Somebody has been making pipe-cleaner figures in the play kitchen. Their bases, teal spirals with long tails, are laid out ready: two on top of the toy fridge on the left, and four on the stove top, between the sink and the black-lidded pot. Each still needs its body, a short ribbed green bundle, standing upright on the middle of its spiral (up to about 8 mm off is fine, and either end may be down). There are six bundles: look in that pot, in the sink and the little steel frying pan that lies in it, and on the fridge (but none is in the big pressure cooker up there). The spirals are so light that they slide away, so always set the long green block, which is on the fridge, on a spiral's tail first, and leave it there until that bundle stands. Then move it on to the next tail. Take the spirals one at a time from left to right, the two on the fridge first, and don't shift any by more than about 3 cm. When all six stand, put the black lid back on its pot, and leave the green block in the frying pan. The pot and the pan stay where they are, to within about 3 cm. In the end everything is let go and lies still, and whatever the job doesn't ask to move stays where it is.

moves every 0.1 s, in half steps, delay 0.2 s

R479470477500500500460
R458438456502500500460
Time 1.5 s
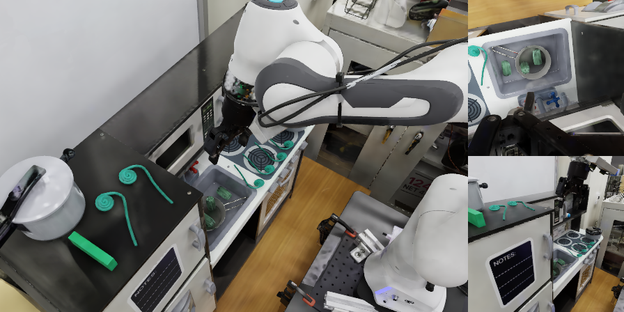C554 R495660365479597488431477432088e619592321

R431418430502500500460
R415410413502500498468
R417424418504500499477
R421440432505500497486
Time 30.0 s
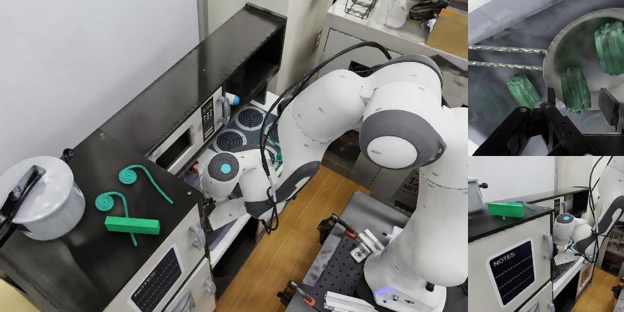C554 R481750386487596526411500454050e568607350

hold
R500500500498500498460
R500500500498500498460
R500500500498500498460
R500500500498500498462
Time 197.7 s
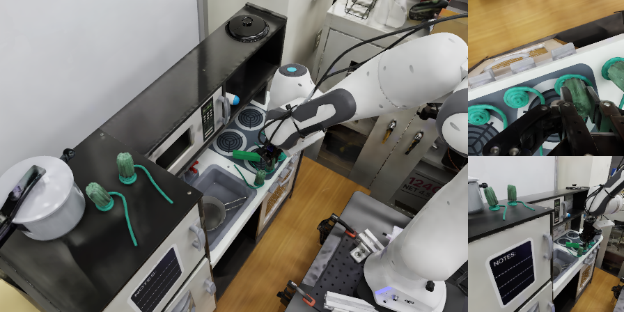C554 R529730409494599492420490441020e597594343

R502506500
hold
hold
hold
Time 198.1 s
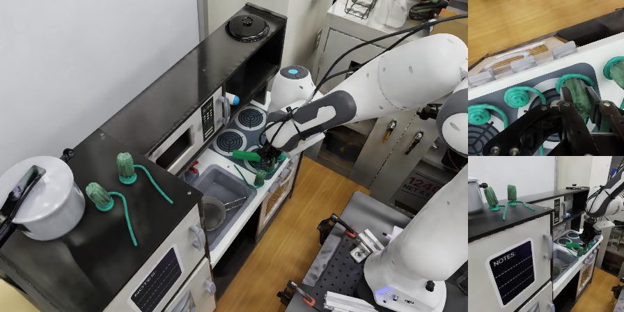C554 R529731409493600494420491441020e597594343

hold
hold
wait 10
R502498500500500500514
R502500500500500500513
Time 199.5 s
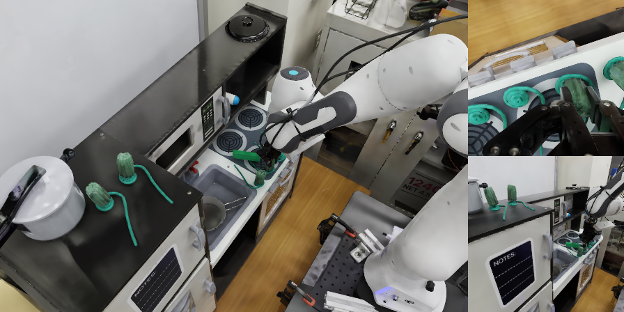C554 R529731409493600494420491440020e597594343

R502500498498500500513
R502500498498500500507
hold
hold
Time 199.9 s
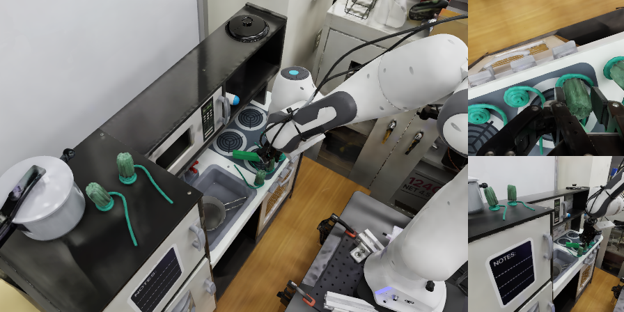C554 R529731409493600494420491441033e597594343

hold
hold
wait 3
R500500500500500500515
R500500500500500500515
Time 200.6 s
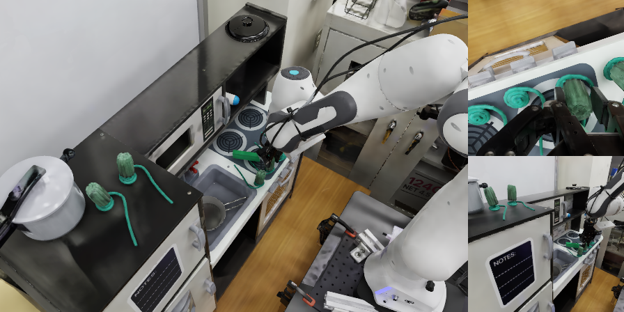C554 R529731409493600494420490440033e597594343

R500498500500500500512
R500498500
R500498502
R500500502
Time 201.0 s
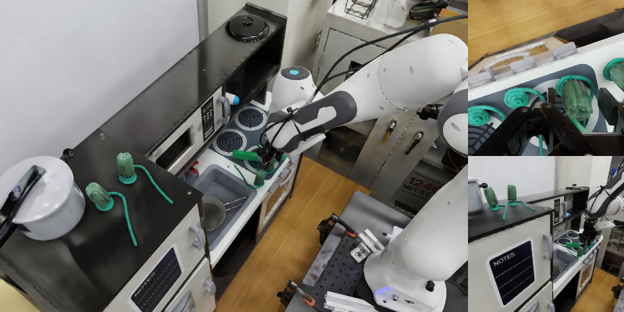C554 R529731409493600494420490440048e598594343

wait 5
R500488500
R500476502
R500452502
R501432504
R497436510507486505500
R494446513515472510500
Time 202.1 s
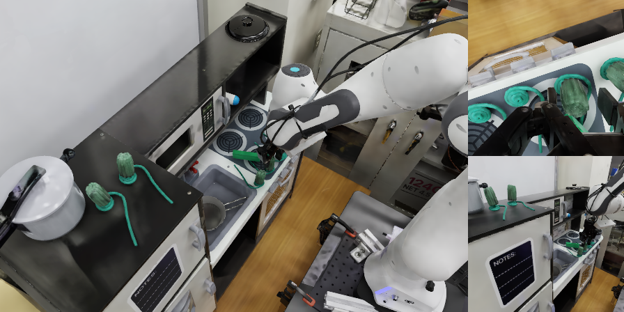C554 R529727409492599493420489440048e600593341

R490460515518462513500
R488472514520458515500
R481482518522456517500
R475488521522456517500
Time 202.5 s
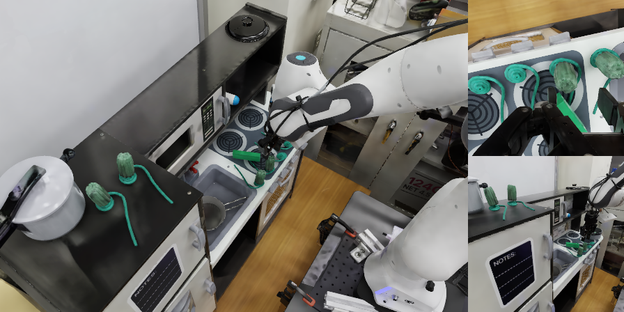C554 R527718411487599497432489428048e604592337

R468496526524456518500
R462504529523456519500
R455514534523454519500
R452526538522456517500
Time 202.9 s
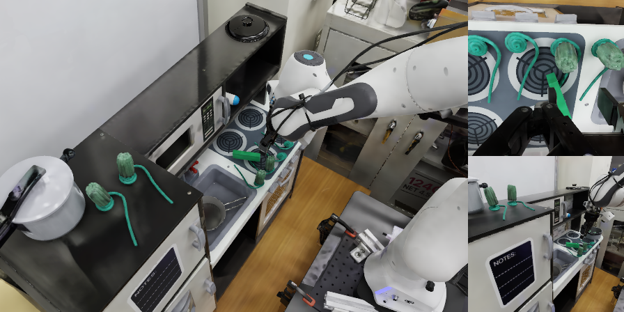C554 R523716413478597502452491413048e605592336

R463528535519468511500
R469538534515478506500
R471540532512486504500
R471538532510488503500
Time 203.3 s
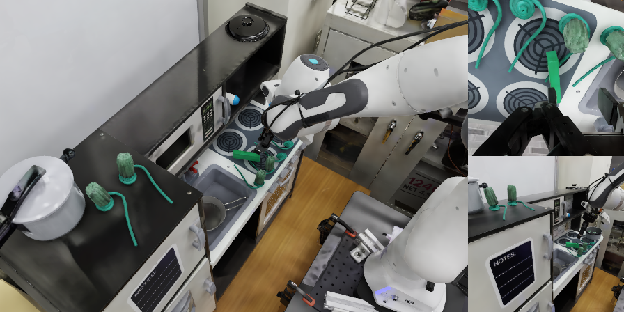C554 R518718416469595505470495405048e602593338

R473536531510490503500
R475532531508492503500
R478528529508494501500
R478526527508496501500
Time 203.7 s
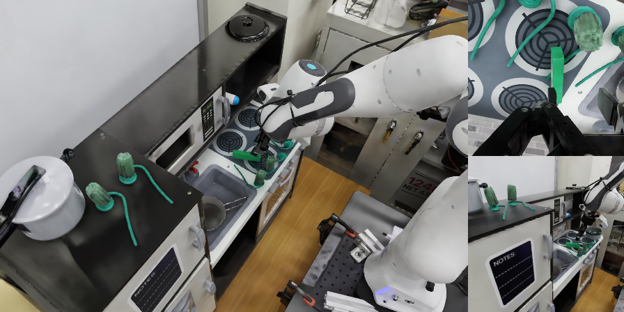C554 R516722417467594505476496403048e598594341

R478526527508496501500
R478526525508496501500
R481522523508498501500
R483518520506500501500
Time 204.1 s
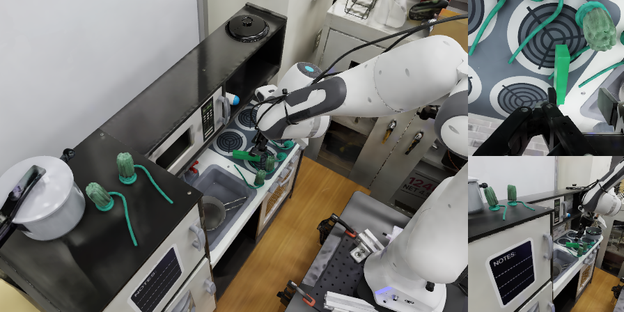C554 R514724418466594505478497402048e596594343

R485514518
R488510516
R488510516
R488510516
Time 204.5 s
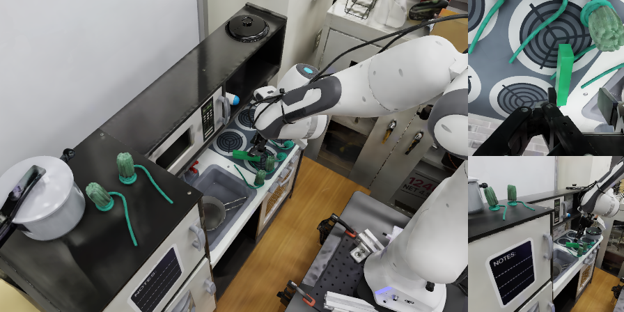C554 R514725419465594505479497402048e594595344

R490510513
R495508509
R497506506
R501500504
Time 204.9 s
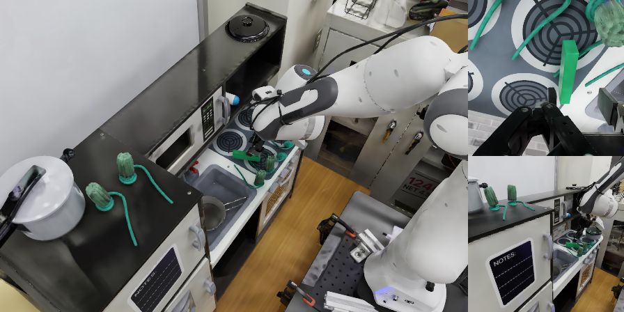C554 R512727420465593507479499402048e593595345

R502498502
R504496501
R504496501
R502496498
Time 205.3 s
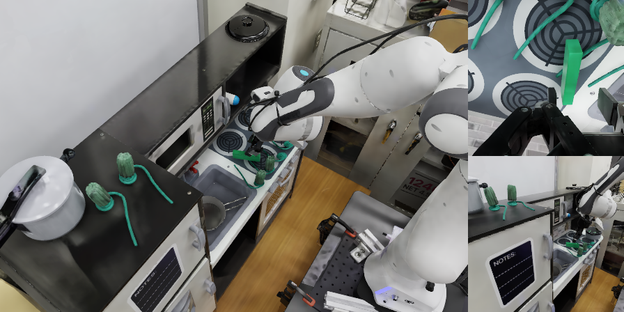C554 R512727421465594508478500402048e592596346

R503498496
R501498496
R501498496
R503498496
R502498498
R502498498
R502498498
R503498496
R503498496
R503498496
R503498496
R503500496
R503500496
R503500496
R503500496
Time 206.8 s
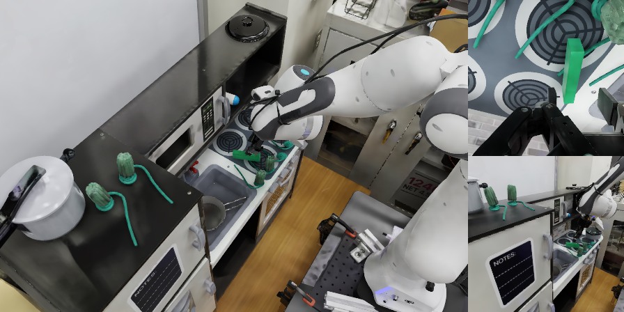C554 R512727421465593508478500402048e592596346

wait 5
R496512499
R494524501
R494536501
R493542503
R493544507
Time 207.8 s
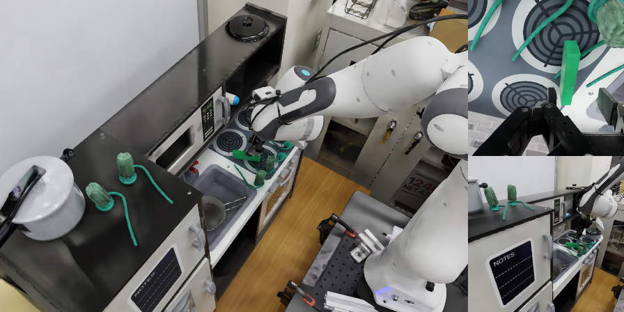C554 R512727420465593506479499402048e592596346

R494536513
R494532517
R491530519
R491530519506500499500
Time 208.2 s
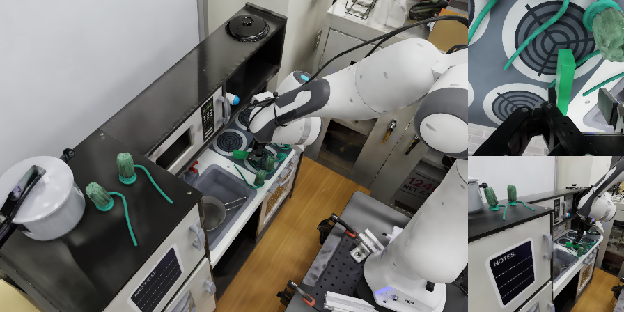C554 R513732419465594505479497402048e590597347

R489532519506500499500
R489530521
R489526521
R489520523
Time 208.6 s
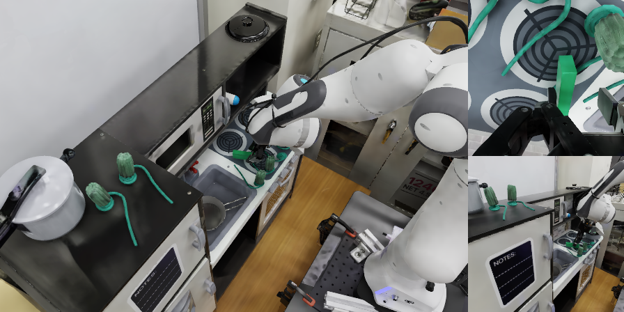C554 R513734418465594505480498402048e589597348

R489514523
R489512523
R487510522
R490512517
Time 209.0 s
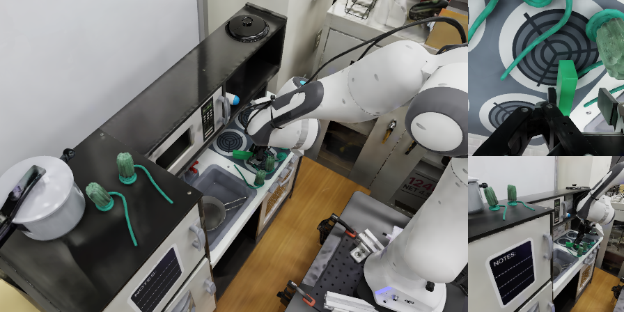C554 R513735419465594506480498402048e587598349

R492510511
R495508507
R497502504
hold
